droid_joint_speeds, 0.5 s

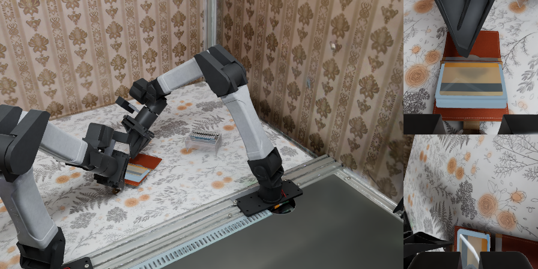R joints 27 121 87 -37 -46 2, 313 -11 57, -13 75 -65, 48 -53 -70, 0. L joints -44 85 35 4 3 4, 237 68 18, 45 -52 -73, -76 -65 -1, 18. Camera -630 252 762, 74 -39 -55, -47 -88 0

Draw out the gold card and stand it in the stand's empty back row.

[0.01, 0.03, -0.05, 0.10, -0.01, 0.01, 1.00, 0.01, 0.01, -0.01, 0.02, 0.01, 0.00, 1.00]
